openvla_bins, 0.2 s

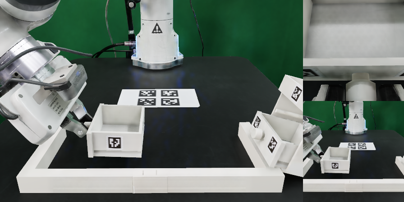R -116 39 488, 65 70 29, -2 41 -91, 18. Camera 296, -2 -92 -39

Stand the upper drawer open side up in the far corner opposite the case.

118 135 131 128 128 125 0
